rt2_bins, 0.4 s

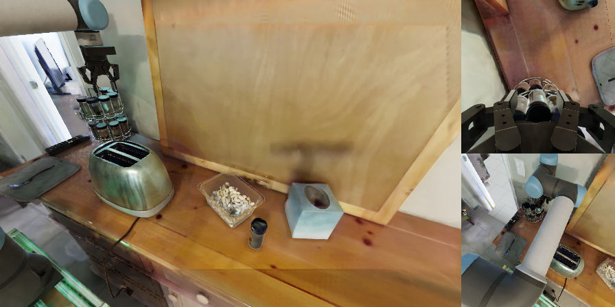R 530 213 287, 0 0 -100, -97 24 0, 51. Camera 53 -570 533, 75 33 -57, 44 -90 5

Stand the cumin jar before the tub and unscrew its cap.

0 128 126 128 128 128 127 103
